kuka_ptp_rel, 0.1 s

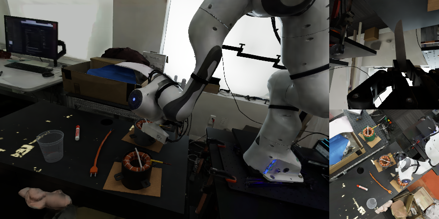R joints 13 29 -9 -128 -39 110 153, 377 -125 164, -48 -67 -56, 84 -54 -7, 19. Camera 406 577 572, 6 -90 -44, -98 -14 16

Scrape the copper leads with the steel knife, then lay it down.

PTP_REL {A1 -0.01, A2 0.09, A3 0.04, A4 0.08, A5 -0.02, A6 -0.09, A7 -0.14}
GRIP(0.0)
